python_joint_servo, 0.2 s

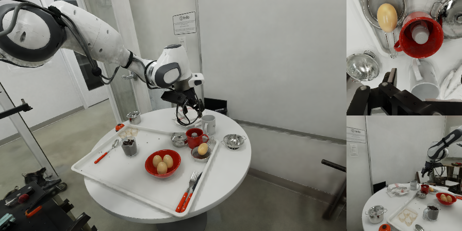R joints -5 54 -11 -75 13 141 -7, 779 -175 188, 22 -5 -97, 21 98 0, 85. Camera 139 -559 585, 70 55 -46, 56 -82 -14
arm.servo_j([-0.085, 0.937, -0.186, -1.314, 0.235, 2.461, -0.129])
arm.gripper.move(0.085)

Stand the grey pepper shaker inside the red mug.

arm.servo_j([-0.081, 0.929, -0.189, -1.340, 0.235, 2.458, -0.123])
